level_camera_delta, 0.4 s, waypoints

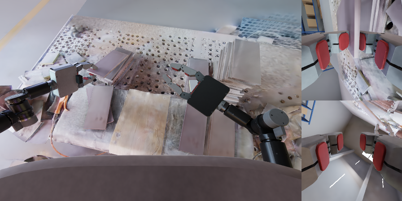R 80 531 439, -75 0 66, -58 47 -67, 46. L -343 677 578, 41 50 76, -23 87 -44, 13. Base. Camera 760, -1 88 47, 100 1 0

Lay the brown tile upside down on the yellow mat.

R500500500500500500504 L510438522501499499499 B500500500
